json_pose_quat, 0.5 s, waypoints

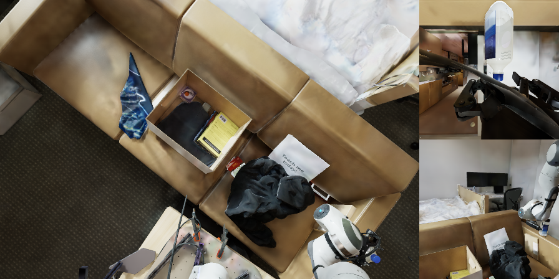R 454 -469 405, -7 -94 -33, 100 -8 1, 71. Camera 411 292 1505, 6 4 -100, 55 -83 0
{"arm": {"position": [0.454, -0.469, 0.405], "rotation": [0.396, 0.602, 0.552, -0.420], "gripper": 0.071}}

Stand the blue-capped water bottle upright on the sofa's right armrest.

{"arm": {"position": [0.456, -0.417, 0.453], "rotation": [0.395, 0.603, 0.547, -0.425], "gripper": 0.085}}
